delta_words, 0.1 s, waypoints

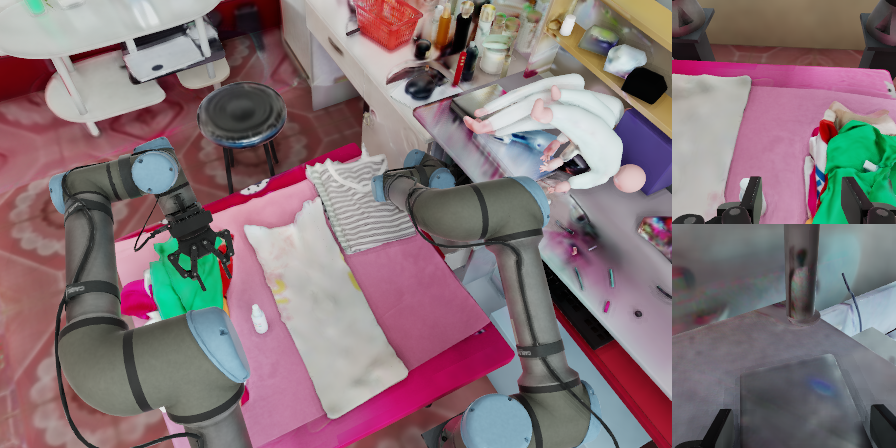R 493 1294 1015, 88 47 -9, -10 0 -99, 88. L -262 1009 566, 36 71 -61, -86 0 -51, 55. Camera 1469, 0 81 58, 100 0 0

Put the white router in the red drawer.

R right 1 down 3 tipaway 0 L right 0 ccw 1 close 1
